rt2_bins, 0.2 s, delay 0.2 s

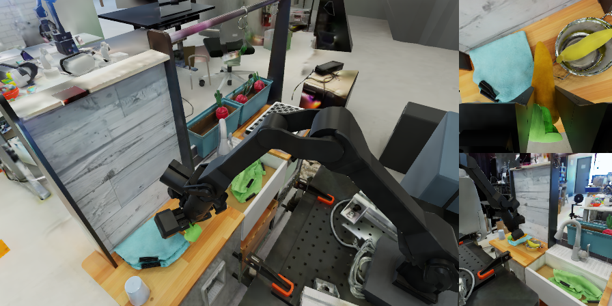R 496 122 78, 41 7 -91, -27 -94 -20, 23. Camera 164 368 676, 45 -61 -65, -80 -59 0

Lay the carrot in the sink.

0 123 91 122 127 122 133 200
